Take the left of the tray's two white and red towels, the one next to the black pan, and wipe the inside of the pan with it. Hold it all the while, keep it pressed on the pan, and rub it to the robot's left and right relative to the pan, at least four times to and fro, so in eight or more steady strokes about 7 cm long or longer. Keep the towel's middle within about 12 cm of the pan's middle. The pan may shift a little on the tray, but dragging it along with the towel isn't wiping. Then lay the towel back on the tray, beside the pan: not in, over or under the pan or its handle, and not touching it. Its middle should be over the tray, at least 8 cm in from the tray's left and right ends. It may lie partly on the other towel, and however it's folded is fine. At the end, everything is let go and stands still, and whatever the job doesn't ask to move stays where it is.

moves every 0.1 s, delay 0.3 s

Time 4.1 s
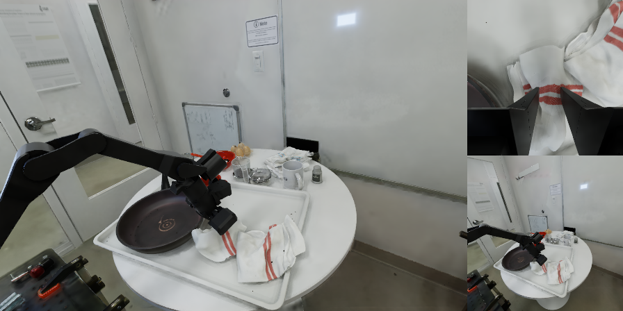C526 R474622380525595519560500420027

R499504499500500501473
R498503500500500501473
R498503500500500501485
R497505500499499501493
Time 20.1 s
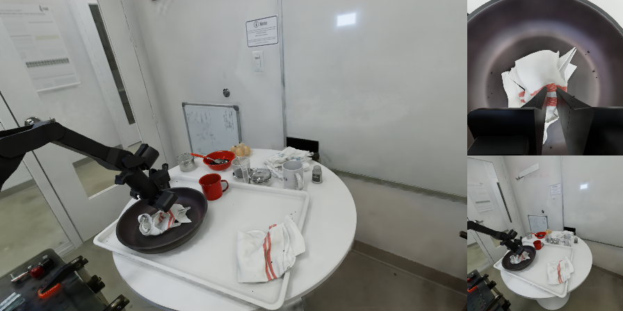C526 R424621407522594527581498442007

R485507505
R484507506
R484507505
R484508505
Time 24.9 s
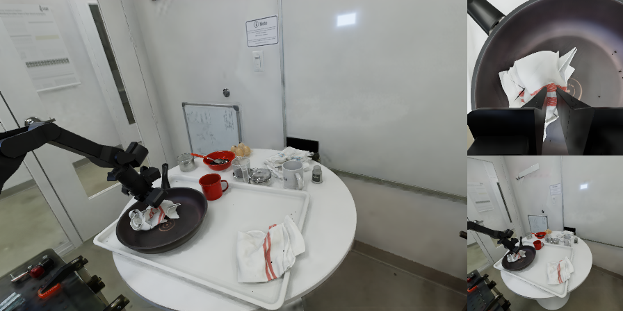C526 R414621414519594529582501443007

R512508484
R512508485
R512508485
R512508485
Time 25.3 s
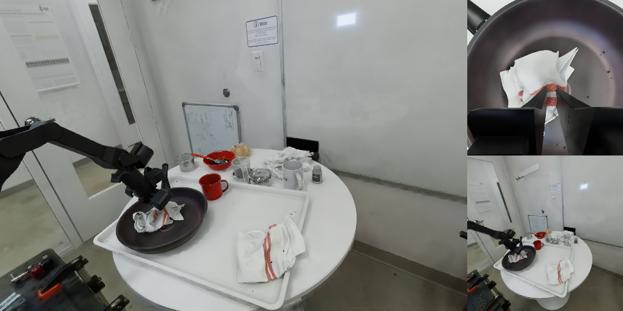C526 R419621411519594529582501443007

R511508485
R511507485
R511508485
R512508485
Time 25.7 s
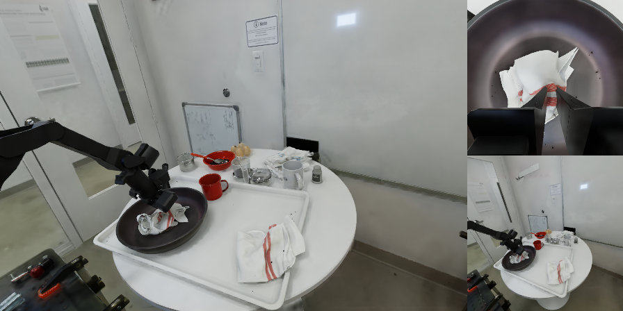C526 R424621407519594529582501443007

R512507485
R511508485
R511508485
R502507492
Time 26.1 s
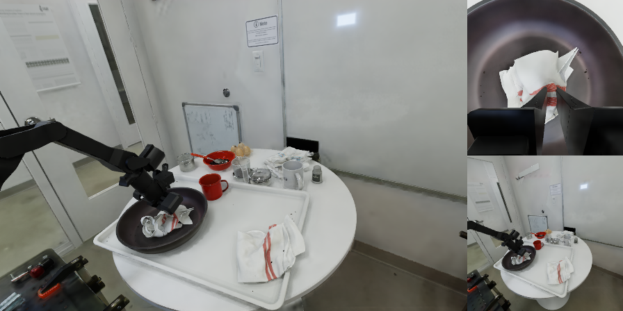C526 R429621404520594529582501443007

R492507499
R487507503
R486507503
R484507505
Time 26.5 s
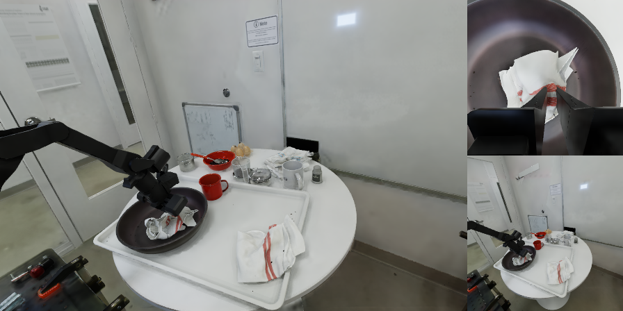C526 R433621401520594529582500443007

R484507506
R484507506
R483507505
R483507505
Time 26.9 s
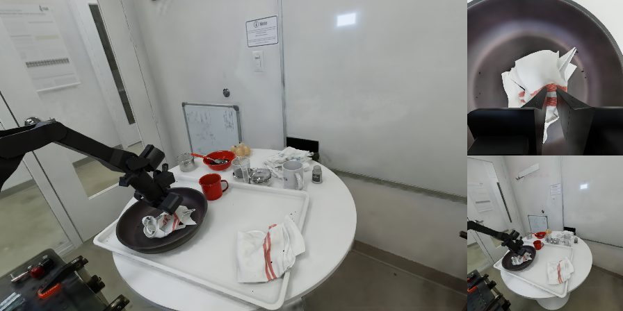C526 R429621404522594527581498442007

R483507506
R483507505
R484508505
R484507505
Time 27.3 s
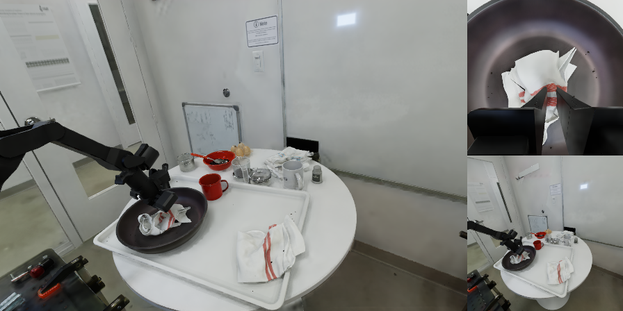C526 R424621407522594528581498442007

R484507505
R484508505
R484507505
R484508505
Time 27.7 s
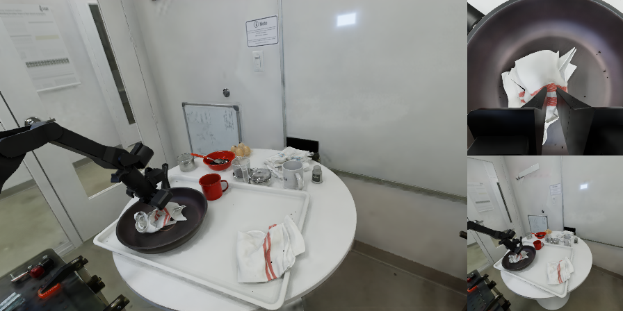C526 R419621411522594528581498442007

R484507505
R494507499
R503508491
R508508487
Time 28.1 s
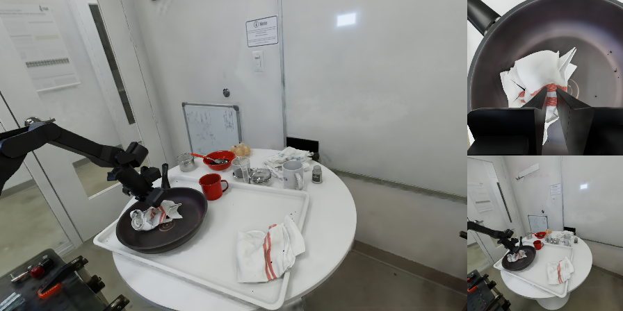C526 R414621414522594528581498442007

R510508486
R512508485
R512508485
R512509485
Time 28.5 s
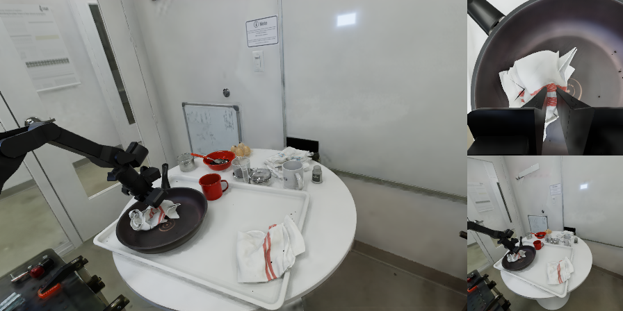C526 R415621414519594529582501443007

R512508485
R511507485
R512508484
R512508485
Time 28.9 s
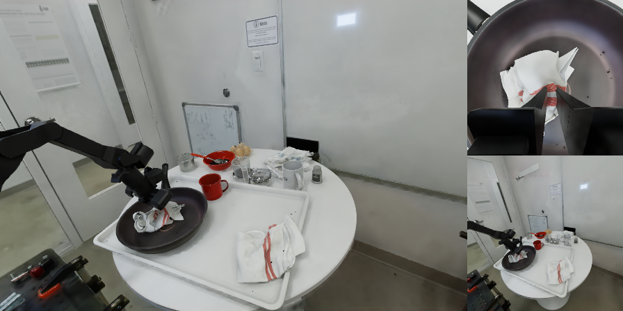C526 R419621411519594529582501443007

R511508485
R511508485
R511508485
R512508485
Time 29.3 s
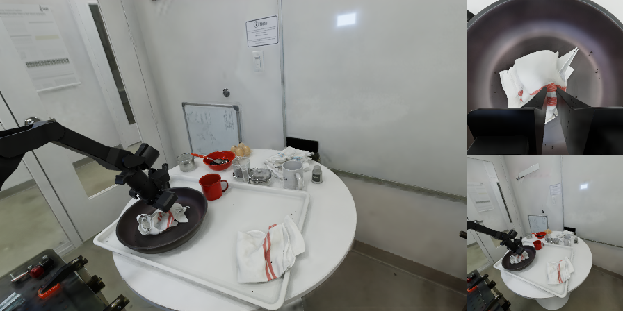C526 R424621407519594529582501443007

R512508485
R511508485
R511508485
R501508491
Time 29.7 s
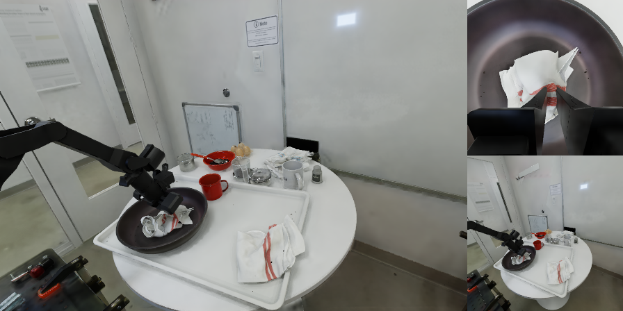C526 R429621404520594529582501443007

R492507499
R486508502
R485507504
R484507505
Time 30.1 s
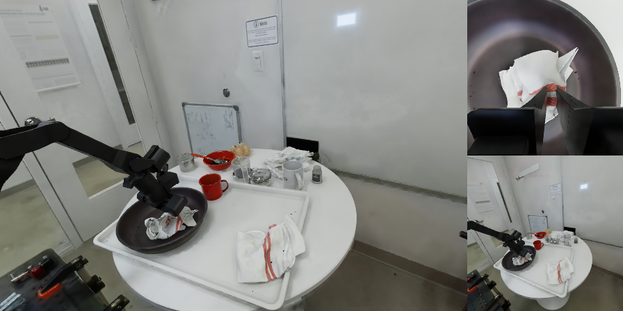C526 R433621401520594529582500443007

R483507506
R484506506
R484507505
R484507505
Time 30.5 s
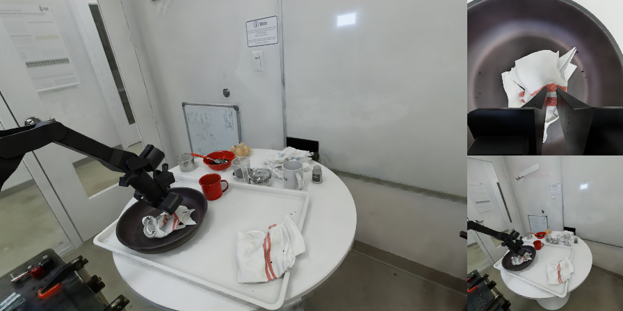C526 R429621404522594528581498442007

R484507506
R483507505
R484507505
R484507505
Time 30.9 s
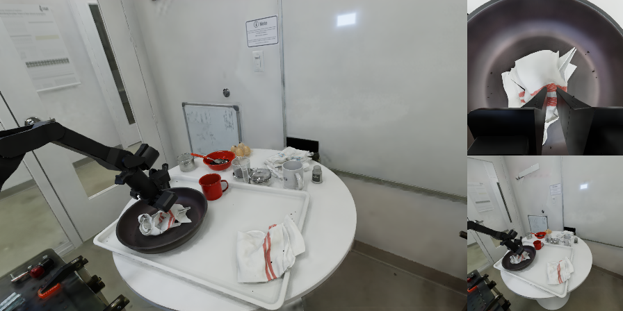C526 R424621407522594527581498442007

R484507505
R483507506
R484508505
R484508505
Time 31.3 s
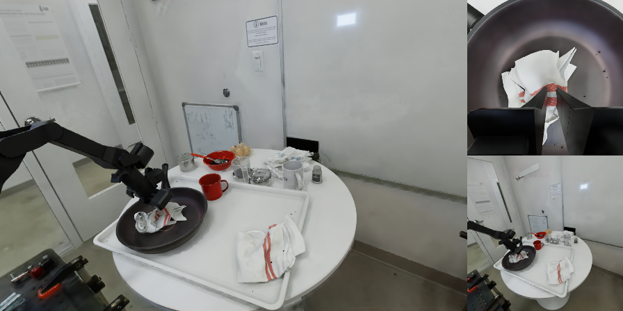C526 R419621411522594528581498442007

R485507506
R489501502
R493495499
R495492497
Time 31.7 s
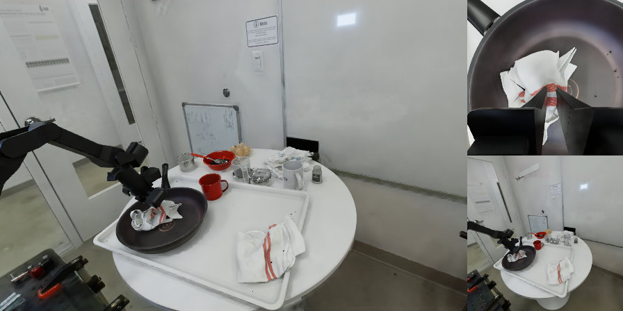C526 R414621414522594527581498441007

R496489498
R499487499
R500485500
R500484501
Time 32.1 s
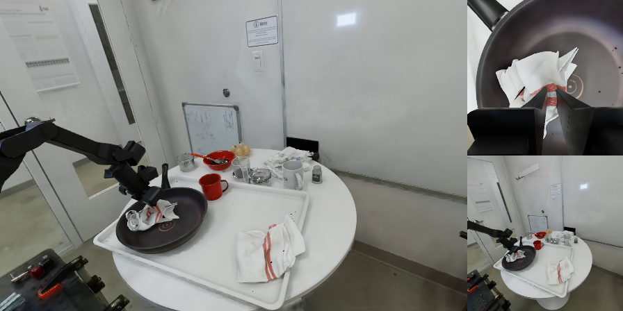C526 R411620414519595525582498442007

R499484501
R499484501
R500484501
R500484501
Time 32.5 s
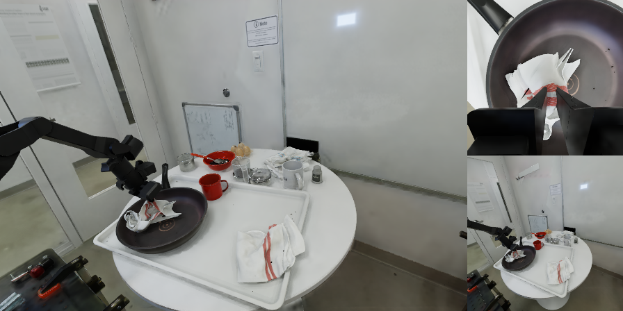C526 R411615413519595524582498442007

R499484501
R500484501
R500484501
R499484501
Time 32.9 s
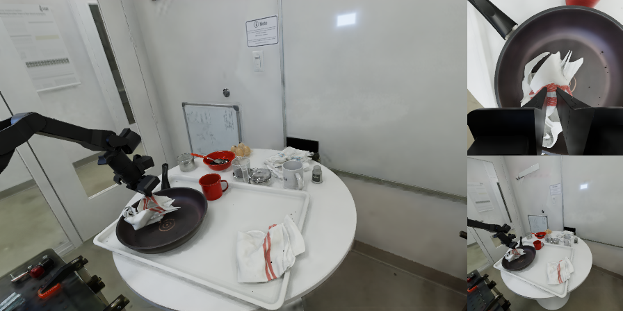C526 R411609414519595524582498442007

R499485501
R500484501
R500484500
R500484501
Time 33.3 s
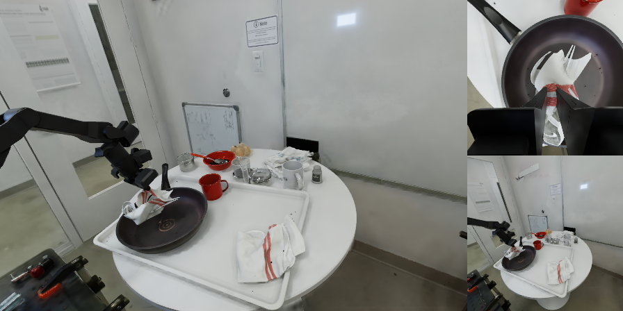C526 R411603414519595524582499442007

R500484501
R500484501
R499484500
R499485500
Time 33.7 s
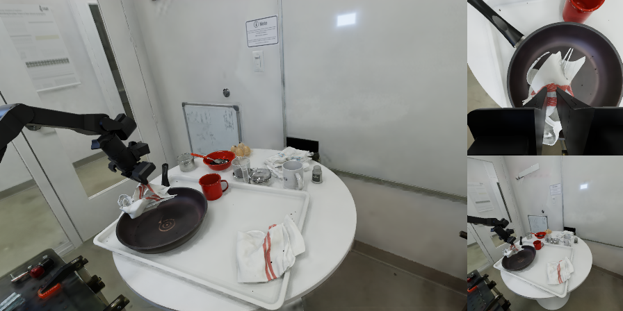C526 R410597414519595524582499442007

R500490500
R501496500
hold
hold
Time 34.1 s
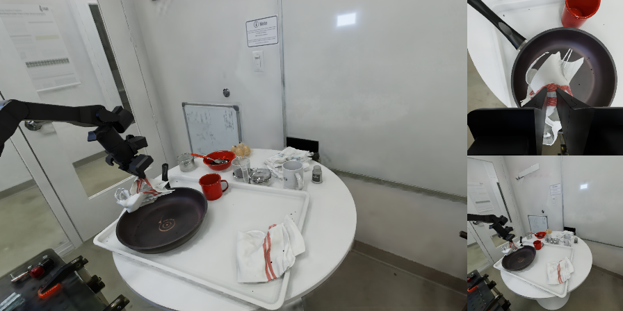C526 R410591415519595524582499442007

hold
hold
R510501501501501499493
R537503503504504499493
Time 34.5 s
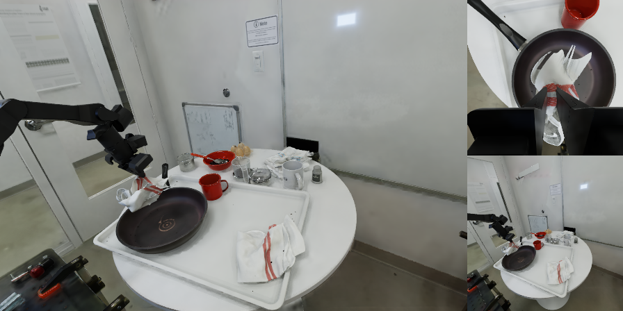C526 R410591415519595524582499442007

R574505501507507498493
R605507493508509496493
R622507480508510493493
R626507466508511491493
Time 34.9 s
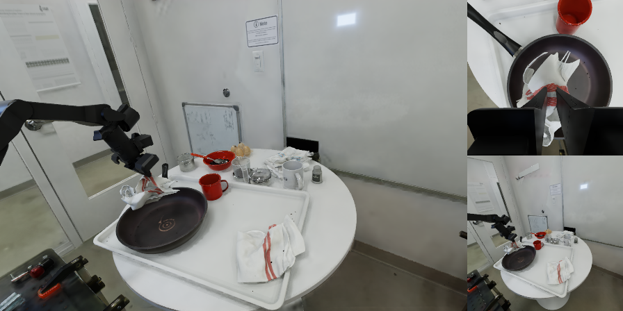C526 R420591415520594527579500439007

R615507457507510491493
R592505456505508493493
R557501470503505495493
R523500488501502498493
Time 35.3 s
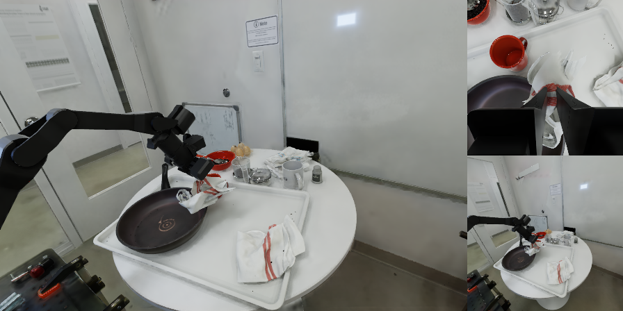C526 R467595406533588533570501428007

R504500499
R499499502
hold
hold
